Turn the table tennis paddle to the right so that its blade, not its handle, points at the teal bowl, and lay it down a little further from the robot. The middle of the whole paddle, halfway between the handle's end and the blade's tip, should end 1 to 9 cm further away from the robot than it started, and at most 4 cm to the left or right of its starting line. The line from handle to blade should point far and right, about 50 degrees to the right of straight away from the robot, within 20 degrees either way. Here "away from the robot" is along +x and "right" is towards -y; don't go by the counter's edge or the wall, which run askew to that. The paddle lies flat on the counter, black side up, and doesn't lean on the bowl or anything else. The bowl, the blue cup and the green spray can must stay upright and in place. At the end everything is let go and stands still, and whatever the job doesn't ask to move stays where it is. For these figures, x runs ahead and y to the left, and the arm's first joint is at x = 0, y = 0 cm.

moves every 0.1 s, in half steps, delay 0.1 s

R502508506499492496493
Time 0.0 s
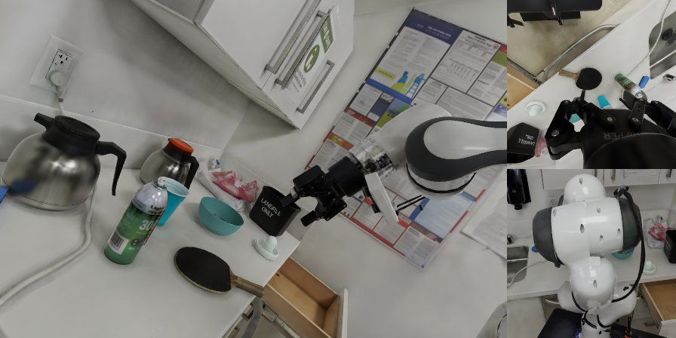C509 R545535393466594507419475447088e659437324

R501516512501482490493
R505538528501460480488
R504556545500440468493
R501574559498426461488
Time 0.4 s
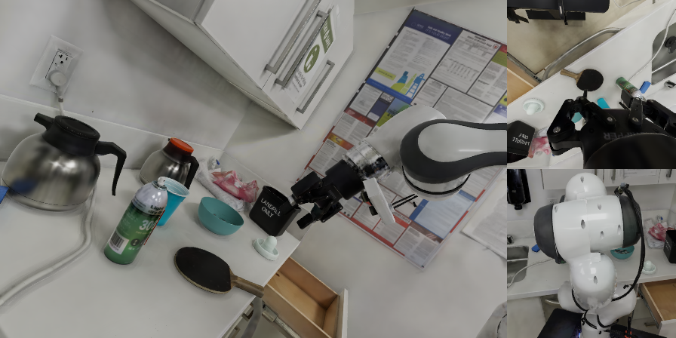C509 R546539394470595506424480438076e656436327

R495586568497418456493
R493600572498414453488
R492610575497412452493
R492618575497412452488
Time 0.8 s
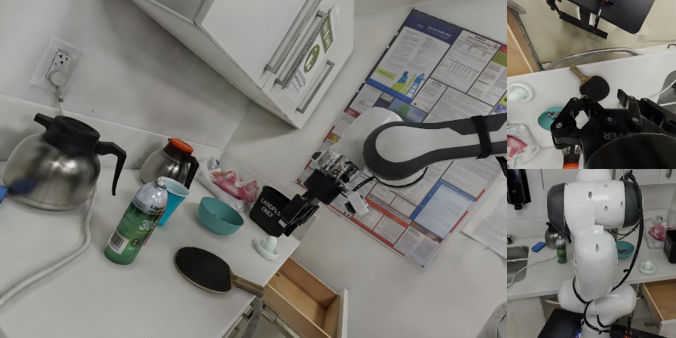C509 R549552401490599499451494413062e642433340

R493624579497412452493
R494620577496418455495
R494614574498424458500
R492586560498442468500
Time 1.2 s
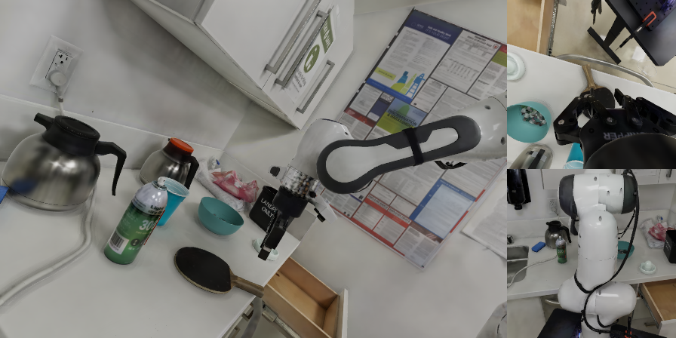C509 R549570410513599500491501400052e623436356

R492560549498458475500
R492528534499474484500
R493504526499484491500
R495492518501492494500
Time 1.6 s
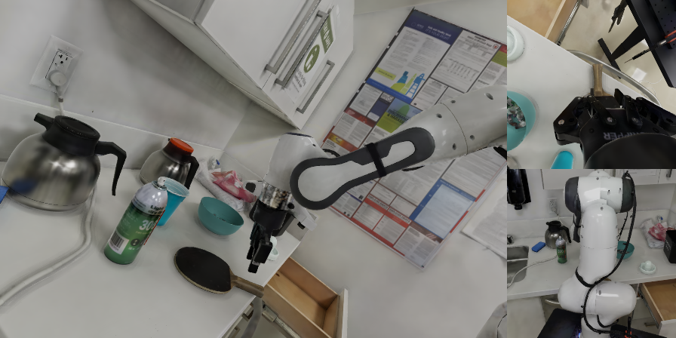C509 R549581415523597503512500401052e612441365

R498486516499494496500
R499486513499496496500
R499488513499496496500
R498490511
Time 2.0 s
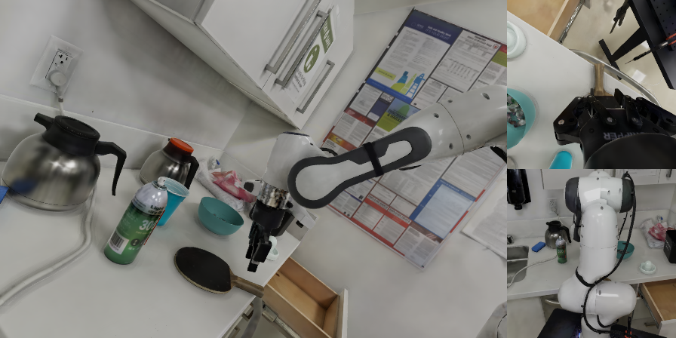C509 R549581416524597503514500401052e612442365

R500496507
R501500504
hold
hold
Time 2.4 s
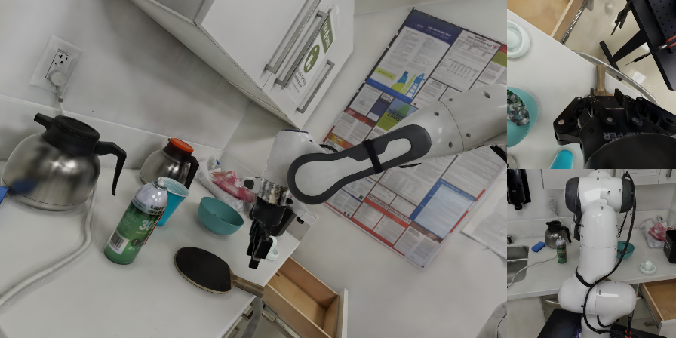C509 R549579417525597504515500401052e612442365

hold
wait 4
R502514499
R506530498
R512560499
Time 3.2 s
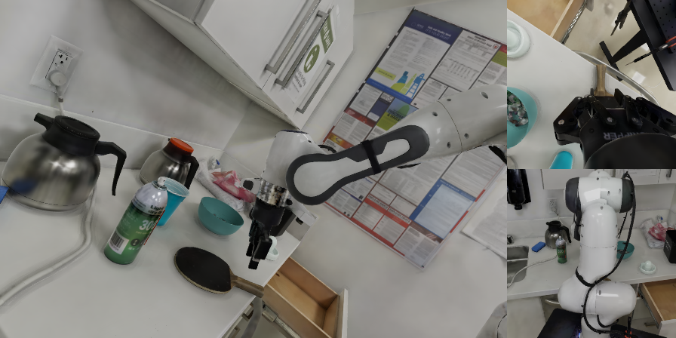C509 R549580417526597503515499401052e611442366

R513580498
R511572498
R512568497
R509558496503502505500
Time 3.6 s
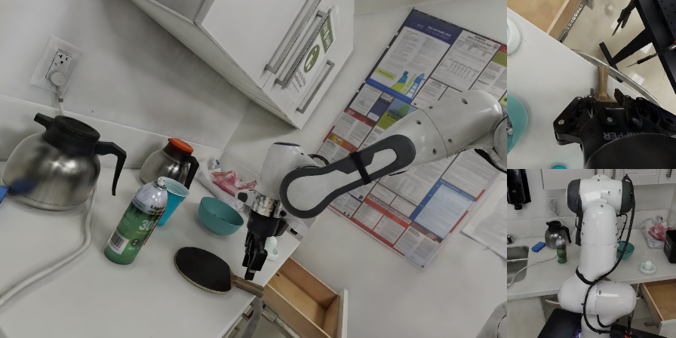C509 R551589417528596503516498401052e607445369

R507542496503504505500
R506532494503504505500
R506524494503506505500
R503516493504506507500
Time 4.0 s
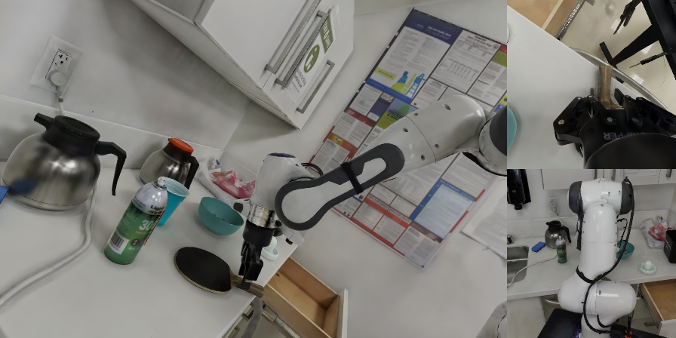C509 R552595418528596502517498401052e604448372

R501512494504506507500
R500508493504504507460
R502506492503504505460
R502504492503504505460
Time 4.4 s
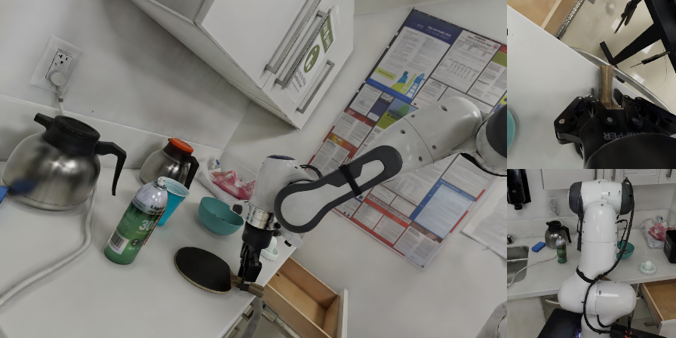C509 R552596418528596503517498401045e604448372

R502504492503504505460
R500502493503504505469
R500502493502504503475
R501500494502502503475
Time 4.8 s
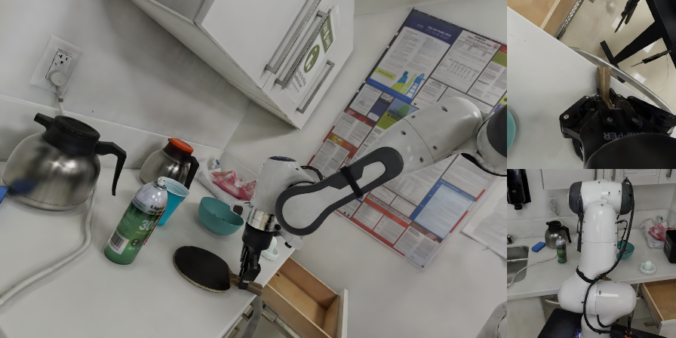C509 R552597418527596504516499401026e604448372

R501500494501502502475
R501500494
R501500494
R501500494
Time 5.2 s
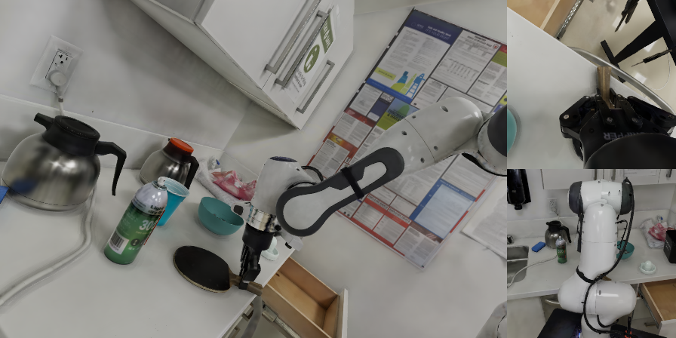C509 R552597418526596504516500401026e604448372

R501500494
R501490494
R501480494
R501466494
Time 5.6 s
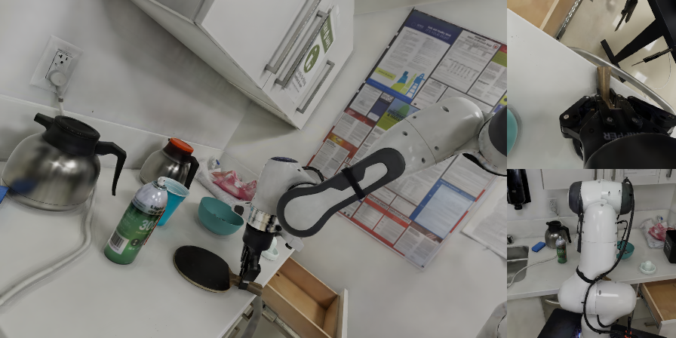C509 R552597417526597504515501401026e604447372

R499452496
R499452498
R502458499
R505466497
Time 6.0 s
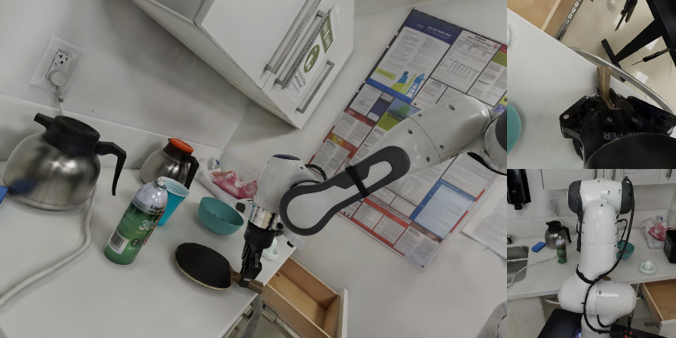C509 R552595417525597505515502401026e606446370

R507474496
R505478497
R505478497
R502480499
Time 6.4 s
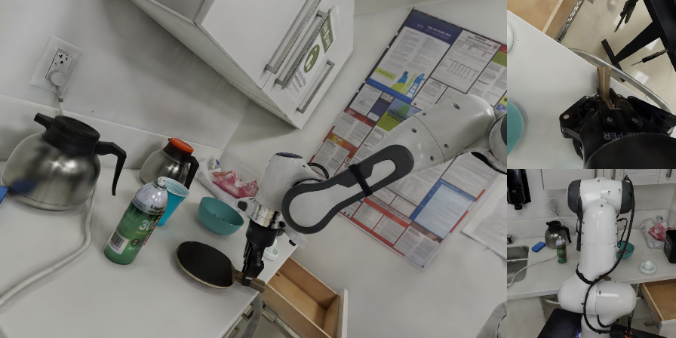C509 R552593417525597505515502401026e607445370

R498484501
R498490504
R499498506
R499502506
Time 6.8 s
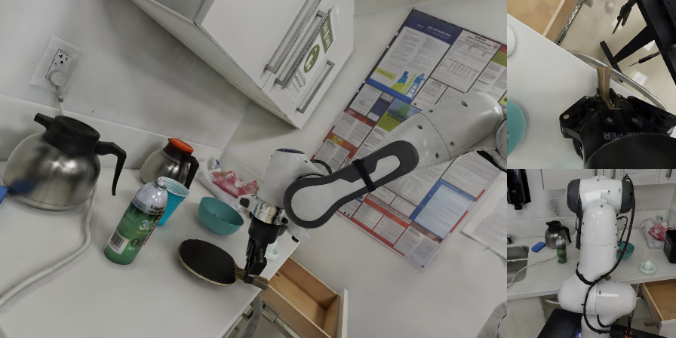C509 R553590416526597504514501401026e608444368

R497504507
R496504505
R496504505
R497506502
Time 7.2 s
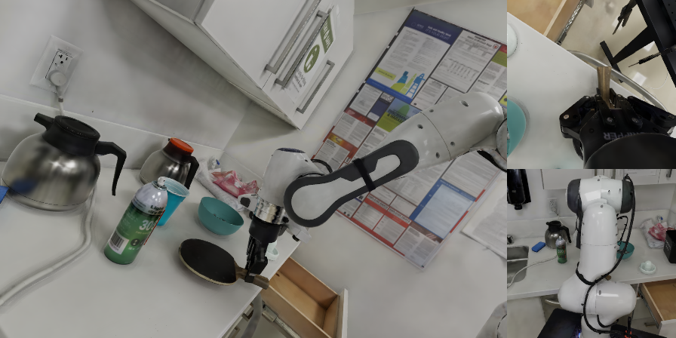C509 R553590417526597504515500401026e608444368

R498506501
R497508499
R497506499
R498506501
hold
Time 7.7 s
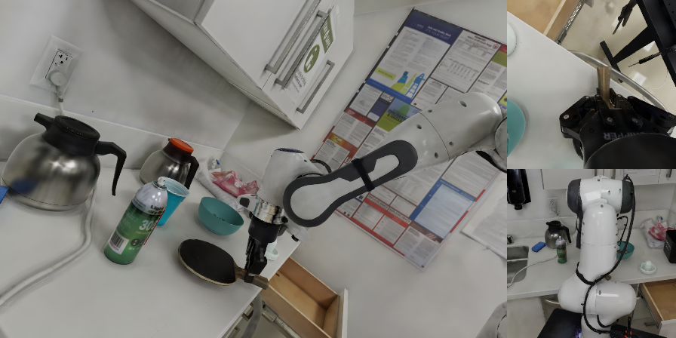C509 R552591417526597504515500401026e608445369

hold
hold
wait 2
R499498496501510502490
R497498492501520502490
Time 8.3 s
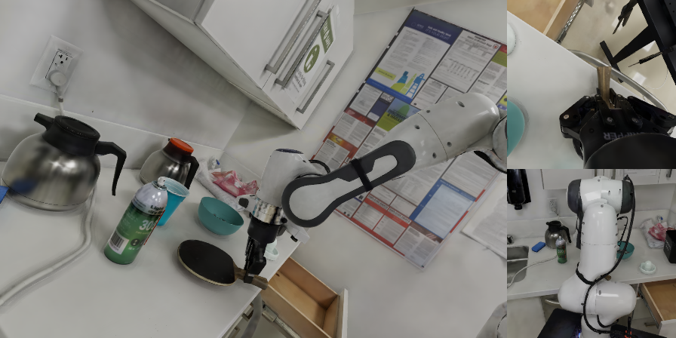C509 R552591417526596504515500401026e607445369

R491498479500546500490
R486498471502570499490
R477500465502586499490
R467502462501596497490
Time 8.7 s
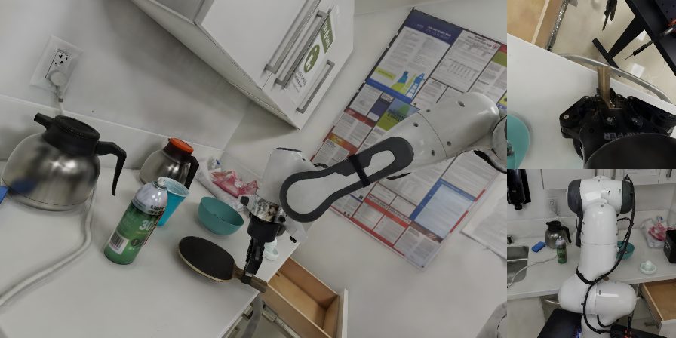C509 R551591414525597497493499400026e607445369

R457502461502600496490
R451502463501602494490
R444502467501602494490
R442502471501602494490
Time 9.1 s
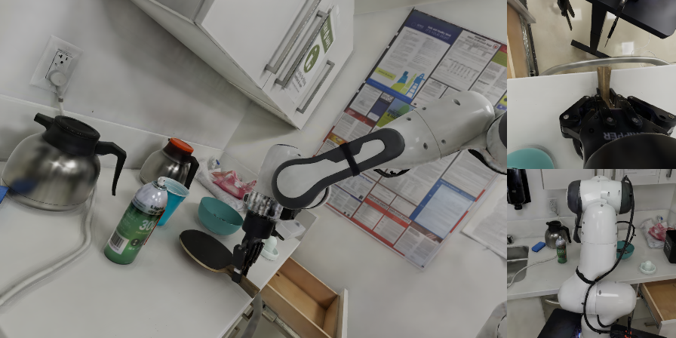C509 R545591409520597485446498416026e605446370

R438506479501602494490
R435510486501602494490
R429518495501604494490
R426526504503604493490
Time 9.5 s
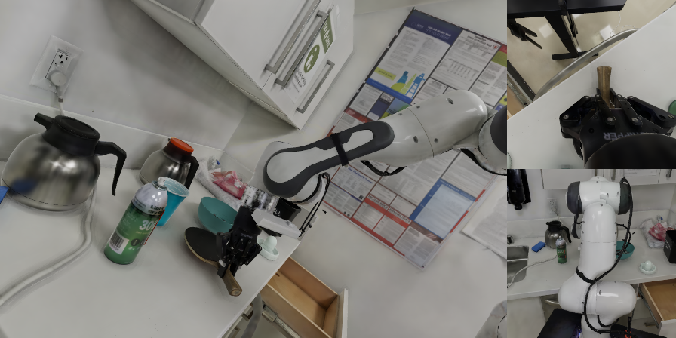C509 R535591405510596475412497453026e603448371

R425532514504600495490
R428532519504594495490
R440528521504580495490
R448522523504570495490
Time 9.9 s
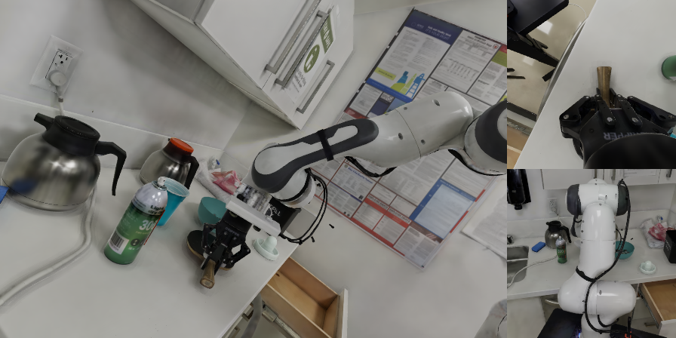C509 R525593405499596472400498499026e599451372

R463514520504552495490
R473510518505538497490
R484512513505524497490
R492514510505516497490
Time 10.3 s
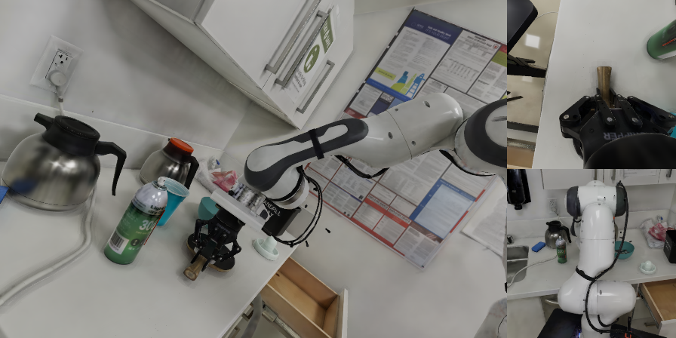C509 R519595407493596472403499522026e596453373

R497514507505512497490
R500512507505510497490
R500510507505508497490
R500508507505506497490
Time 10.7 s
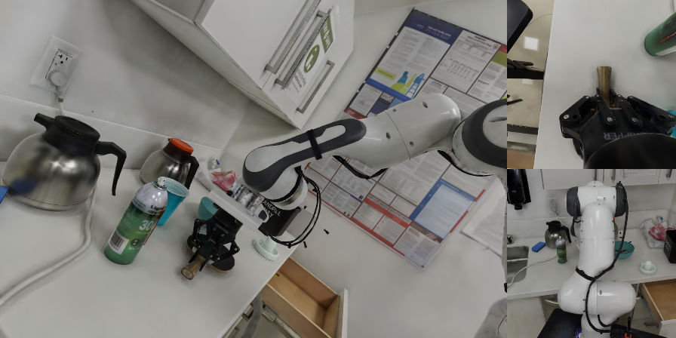C509 R518595407492596473403500525026e595454373

R500508507505506497490
R501508504503506498490
R499506503
hold
